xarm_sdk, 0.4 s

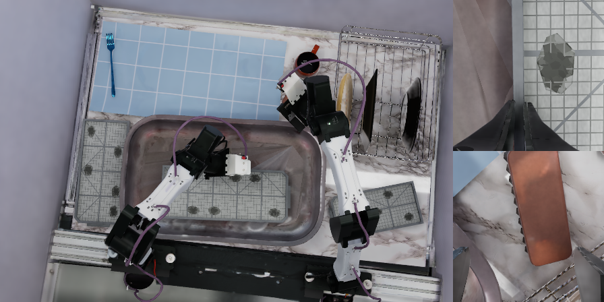R 488 -117 159, 43 34 -83, 79 -60 16, 69. L 293 77 60, 3 -65 -76, -99 -9 4, 7. Camera 148 55 1505, 14 2 -99, 13 -99 0
right.set_servo_cartesian([488.4, -116.7, 159.4, 169.1, -31.9, 58.6])
right.set_gripper_position(686)
left.set_servo_cartesian([292.7, 76.6, 60.1, 176.7, -40.3, -82.7])
left.set_gripper_position(68)

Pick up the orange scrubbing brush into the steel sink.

right.set_servo_cartesian([529.1, -114.6, 112.8, 171.8, -31.8, 65.9])
right.set_gripper_position(697)
left.set_servo_cartesian([301.3, 66.7, 74.3, 179.0, -44.7, -86.2])
left.set_gripper_position(0)
